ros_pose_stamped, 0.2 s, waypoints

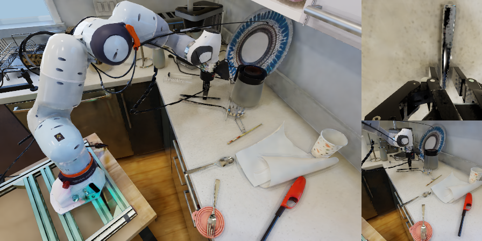R 686 -32 15, 0 -1 -100, -75 -66 1, 27. Camera 38 -571 658, 46 53 -71, 75 -66 0
pose: {position: {x: 0.6856, y: -0.0316, z: 0.0147}, orientation: {x: 0.911, y: -0.413, z: -0.001, w: 0.003}}
gripper: {position: 0.0271}

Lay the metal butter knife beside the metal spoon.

pose: {position: {x: 0.6855, y: -0.0316, z: 0.0149}, orientation: {x: 0.911, y: -0.413, z: -0.001, w: 0.003}}
gripper: {position: 0.0248}
